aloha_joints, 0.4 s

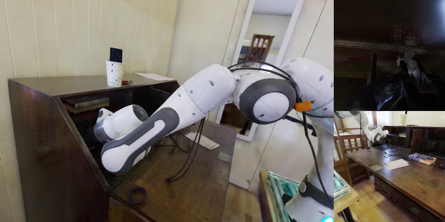R joints 22 65 -9 -76 22 192 -9, 867 180 17, 77 7 -63, -12 99 -3, 18. Camera 366 587 421, 31 -90 -32, -91 -38 17
[0.375, 1.132, -0.156, -1.327, 0.388, 3.353, -0.156, 0.20]

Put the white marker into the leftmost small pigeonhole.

[0.375, 1.151, -0.157, -1.299, 0.411, 3.348, -0.150, 0.00]
